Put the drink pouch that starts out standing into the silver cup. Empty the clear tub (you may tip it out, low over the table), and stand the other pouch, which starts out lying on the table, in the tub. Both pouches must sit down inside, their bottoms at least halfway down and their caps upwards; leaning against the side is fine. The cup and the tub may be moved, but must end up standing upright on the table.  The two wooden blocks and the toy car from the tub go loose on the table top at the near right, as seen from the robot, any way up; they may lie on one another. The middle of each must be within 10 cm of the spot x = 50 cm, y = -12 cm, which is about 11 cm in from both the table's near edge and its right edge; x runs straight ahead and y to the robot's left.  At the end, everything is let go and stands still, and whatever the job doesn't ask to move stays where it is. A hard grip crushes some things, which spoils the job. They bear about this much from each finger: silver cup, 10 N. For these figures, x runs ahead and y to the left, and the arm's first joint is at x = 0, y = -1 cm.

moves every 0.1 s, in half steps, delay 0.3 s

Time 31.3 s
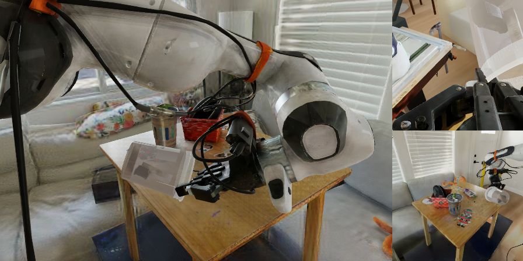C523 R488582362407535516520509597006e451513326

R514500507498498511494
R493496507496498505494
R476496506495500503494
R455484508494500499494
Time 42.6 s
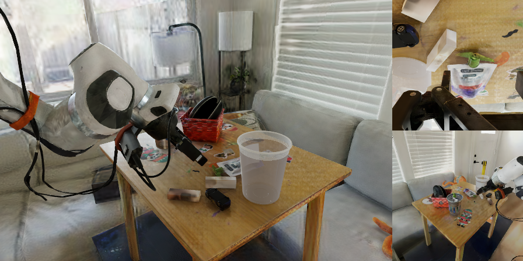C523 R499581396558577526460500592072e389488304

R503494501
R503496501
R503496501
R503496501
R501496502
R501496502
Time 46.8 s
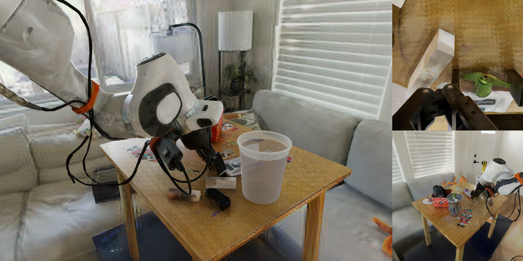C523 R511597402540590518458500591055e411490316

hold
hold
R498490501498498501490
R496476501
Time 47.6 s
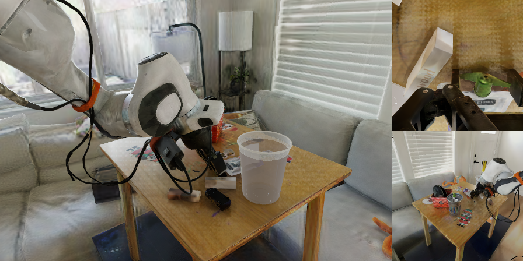C523 R511596403538590519457500590055e410490316

R464380488464470511490
R468378480464468514490
R479378471461468513490
R486380464462470515490
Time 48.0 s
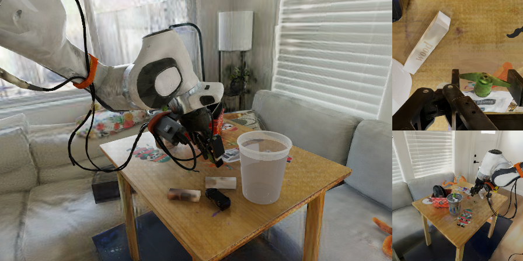C523 R507585404531595509446510583055e408489315

R495378460462470515490
R504380459462470515490
R513382458461470513490
R522384457459470515490
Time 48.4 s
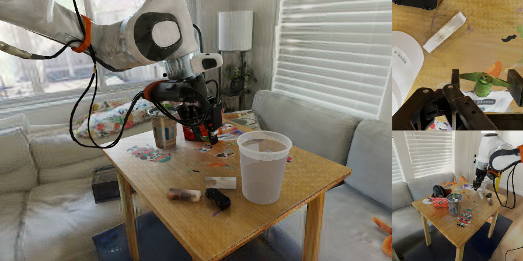C523 R503569400523597496431519570055e407489315

R532386453457470511490
R539386450456470510490
R545388449456470510490
R547388448456472510490
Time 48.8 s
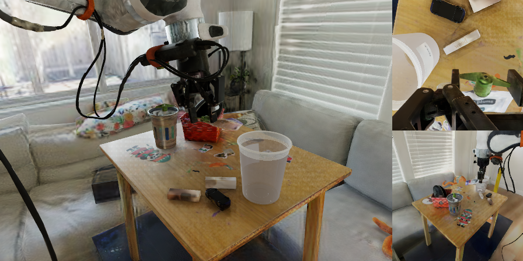C523 R503554394515597482417523552055e410490319

R550392448458472508490
R553396449458472508490
R554402451458474508490
R555408450458474508490
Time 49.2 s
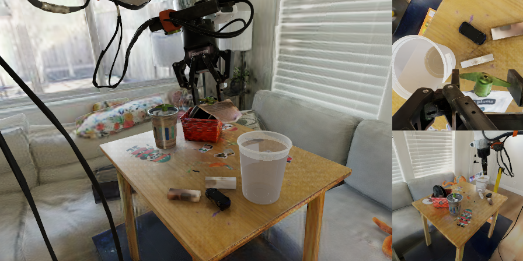C523 R506540387513593466408524530055e417493325

R558418453459474507490
R560426453459474507490
R563440454459474507490
R564450456459474507490
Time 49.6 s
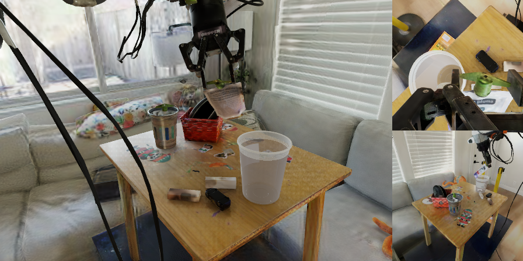C523 R512530381514585450402520508055e424498333

R570466461461476506490
R572476465461476506490
R555476471472486501490
R551480476476488499490
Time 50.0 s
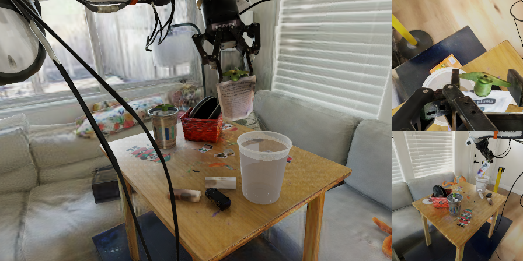C523 R520527376518576437402512487055e429504340

R547478481480490499490
R547476481481490496490
R547476484482492495490
R542476484486494493490
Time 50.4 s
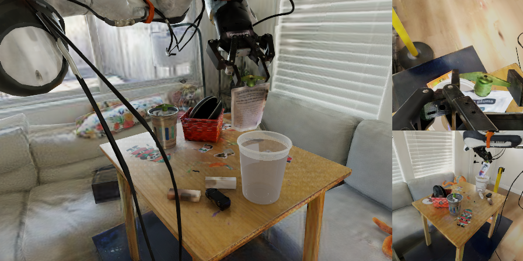C523 R527530375520568430403504475055e433508344

R538474485490496492490
R536472486492496491490
R533470485492496491490
R533470485491496489490
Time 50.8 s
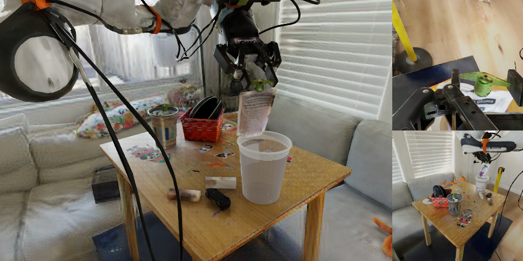C523 R531532375522564426405498470055e435511346

R533472485491498489490
R531470485491498489490
R525468484493500490490
R521466484495502489490
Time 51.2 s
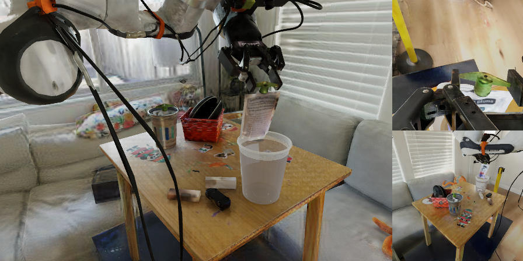C523 R533533375524562425406496467055e435512347

R519462485497502488490
R518462484498502487490
R518462484498504487490
R515468486498504489490
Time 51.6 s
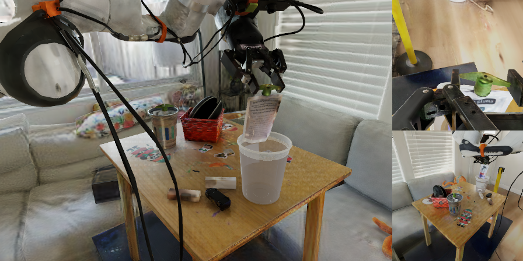C523 R534534375524561425406495466055e436512347

R508480490500502493490
R504492495
hold
hold
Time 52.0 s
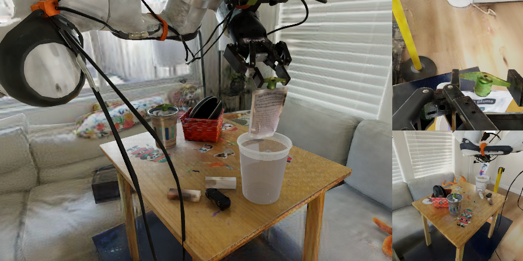C523 R536529373527559424406499467055e436512347

hold
R500522500
R500540500
R497570499
R494592499
R491590497
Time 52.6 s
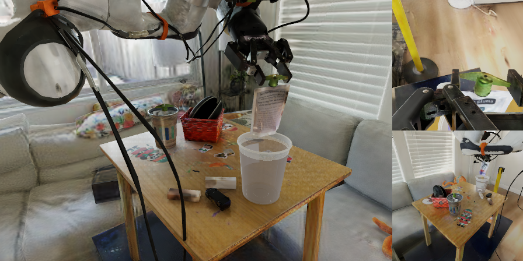C523 R537530373527559424406500466055e436513347

R482594495
R478594495507502503490
R475586495507502503490
R472580494507502503490
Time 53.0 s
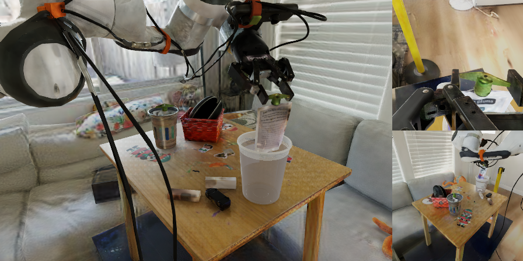C523 R539541374528556422406500466055e436512346

R472572494507502503490
R471564493507502503490
R471556493507502503490
R473546491507502503490
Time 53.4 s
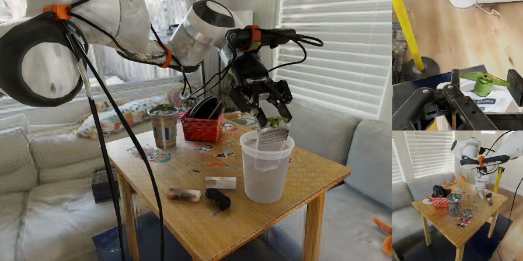C523 R539553375528556422406500466055e437512346

R473538491508502502490
R473532491509502503490
R473530491509502503490
R473528491508502505490
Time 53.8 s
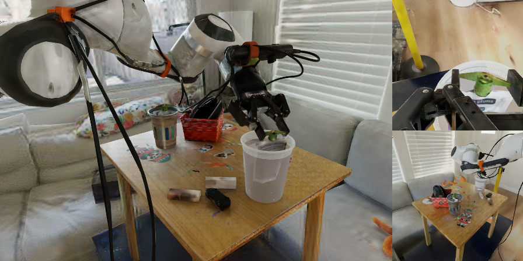C523 R539560375528556422406500466055e437512346

R474530493507502503490
R474528493507502503490
R474522493507504503490
R474516493507504503490
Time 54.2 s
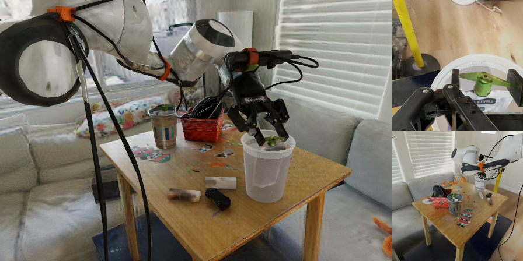C523 R539562375529556422406500465055e437512345

R476512492507504503514
R476512492508504505513
R476512492508504505513
R478510493507502503508
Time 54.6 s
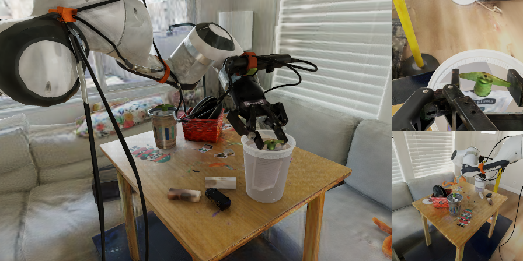C523 R539564375529556422406500465055e436511345

R484508494
R490506495
R493506497
R499504498
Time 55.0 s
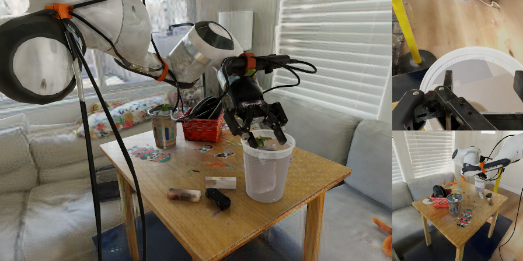C523 R537565375527559424406500467068e436510344

R501504502
R504502502
R504500502
R504500502
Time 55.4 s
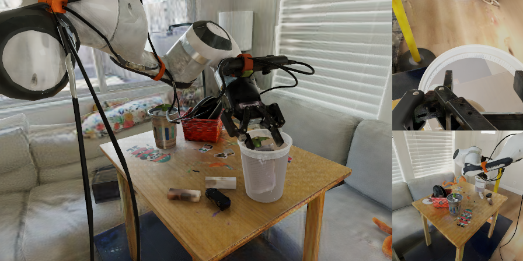C523 R535565374527559424406500467068e435509342

R504500502
R504500502
R504500502
R504500502
R504500502
R500482514
R495462525
R478434547
R462410566
R442404583497500502515
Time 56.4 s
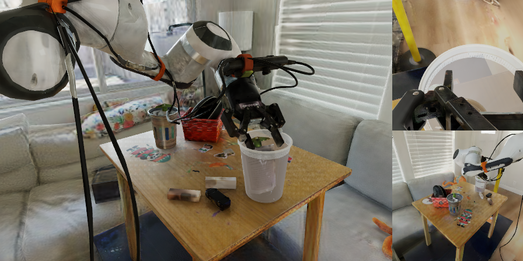C523 R536564375527560425406501466068e434509343

R431408593495500503515
R439428583495500503518
R449444569495500503509
R475468542494500502505
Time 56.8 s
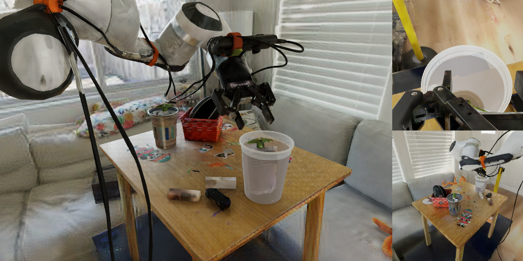C523 R528551384528561425406502467079e433510347

R493480522492502503500
R504488507492502503500
R507488500491500501500
R507488500493500500500
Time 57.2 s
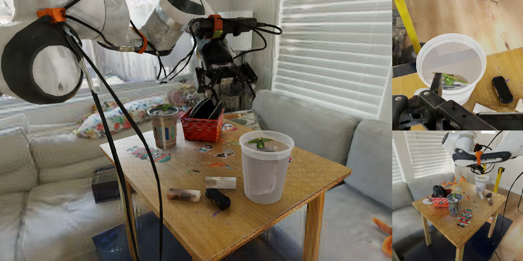C523 R521546393527561426406502467088e432514352

R503486498493500500500
R503486501
R501490502
R499494503
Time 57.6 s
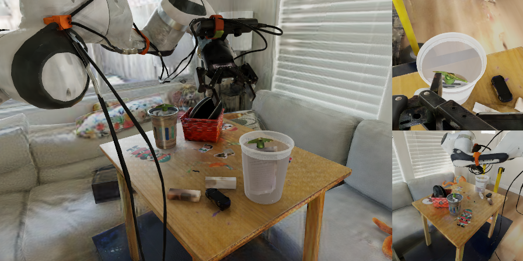C523 R522546393526561425406500467088e433516354

hold
hold
hold
hold
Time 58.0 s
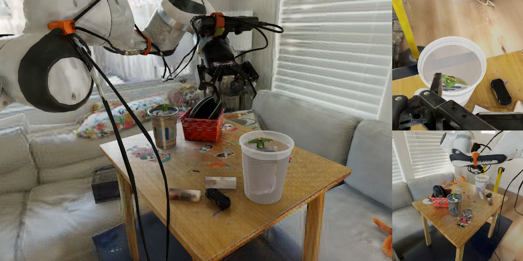C523 R522545393526559424406500467088e433517355

hold
hold
hold
hold
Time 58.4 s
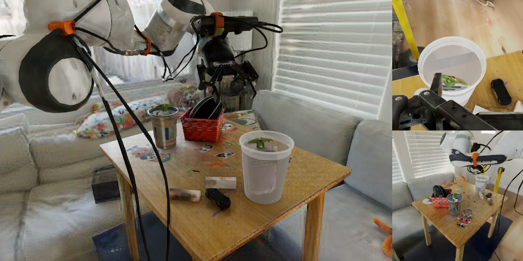C523 R522544393526559424406500467088e433518355

hold
hold
hold
hold
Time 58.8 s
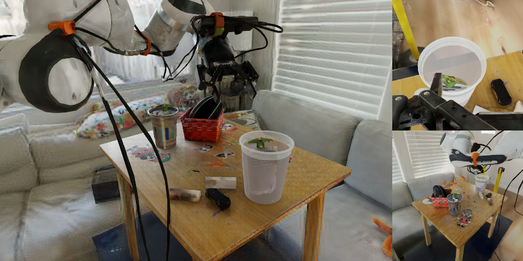C523 R522544393526559424406500467088e433518355

hold
hold
hold
hold
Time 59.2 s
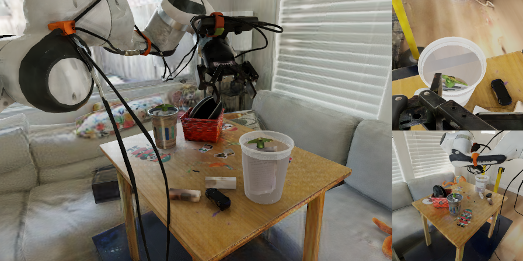C523 R522544393526559424406500467088e433518355

hold
hold
hold
hold
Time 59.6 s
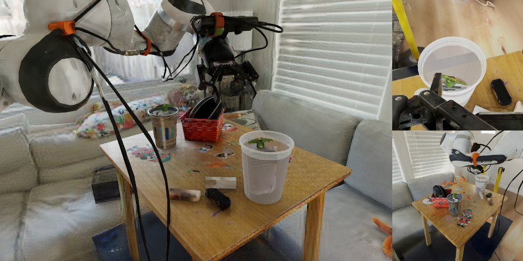C523 R522544393526559424406500467088e433518355

done
